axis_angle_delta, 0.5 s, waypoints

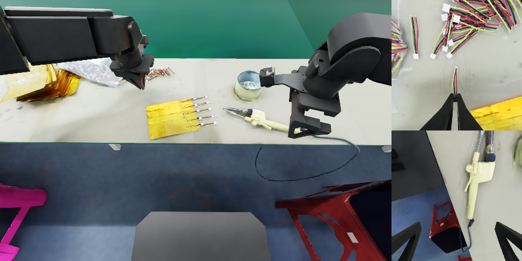R 443 -193 106, 0 0 -100, 96 -28 0, 99. L 604 195 34, 2 -1 -100, -15 -99 1, 6. Base. Camera 217 26 426, 50 0 -86, 1 -100 0

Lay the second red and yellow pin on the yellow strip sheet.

right position: 0.0 0.0 0.0; rotation: -0.30 -0.94 -0.17 0.1; gripper: 10.0
left position: -2.7 0.5 0.0; rotation: 0.01 -0.03 -1.00 24.3; gripper: 0.1
base: 0.0 0.0 0.0
